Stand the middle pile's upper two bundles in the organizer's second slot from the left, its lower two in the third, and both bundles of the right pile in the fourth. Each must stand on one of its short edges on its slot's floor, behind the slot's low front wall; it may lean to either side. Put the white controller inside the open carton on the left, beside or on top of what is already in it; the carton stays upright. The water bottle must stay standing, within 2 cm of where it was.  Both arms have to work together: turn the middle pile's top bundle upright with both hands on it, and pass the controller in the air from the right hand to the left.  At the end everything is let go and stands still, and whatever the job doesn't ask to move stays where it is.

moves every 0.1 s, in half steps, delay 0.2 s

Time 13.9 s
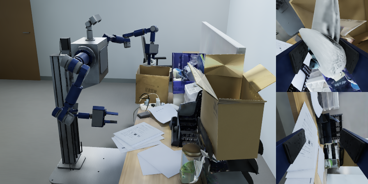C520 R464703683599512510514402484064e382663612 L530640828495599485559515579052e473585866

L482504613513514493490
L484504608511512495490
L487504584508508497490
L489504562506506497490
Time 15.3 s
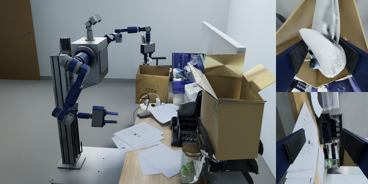C520 R464703683599512510513402484064e382663612 L525647864501600500571500570052e456576873

L498602500
L498604500
L498606500
L498604502
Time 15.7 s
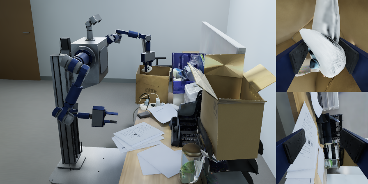C520 R464703683599512510513402484064e382663612 L526668864501600500571499570052e457578873

L498606500
L498606498
L498606498
L498592498
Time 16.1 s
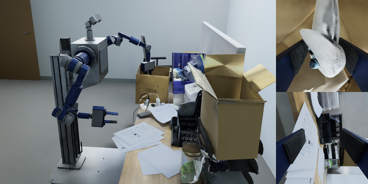C520 R464703683599512510513402484064e382663612 L526691864501600500571500571052e461585872

L498578498
L500558500
L500540500e501536494
L500534498e499532494
